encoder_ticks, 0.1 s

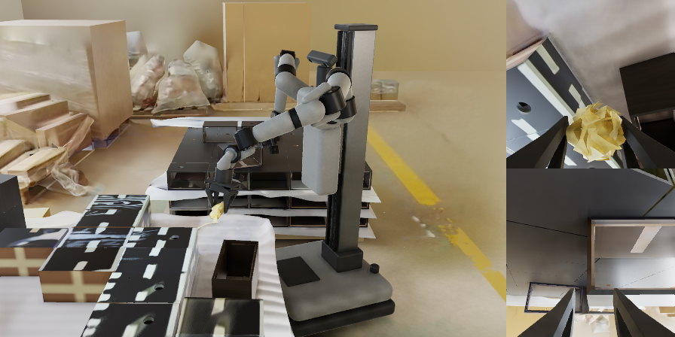R joints -36 112 -104 -106 -27 31 -6, -3 -602 95, 1 -60 -80, 100 2 0, 31. L joints -79 53 -82 -79 -20 -23 -57, 488 287 203, 17 8 -98, -69 72 -6, 42. Camera 852 1648 851, -31 -89 -34, -94 33 0
1639,3327,867,837,1737,2404,1981,31,1152,2648,1113,1148,1818,1791,1404,42

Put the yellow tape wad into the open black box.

1639,3327,867,837,1737,2404,1981,32,1167,2667,1127,1194,1843,1775,1389,37
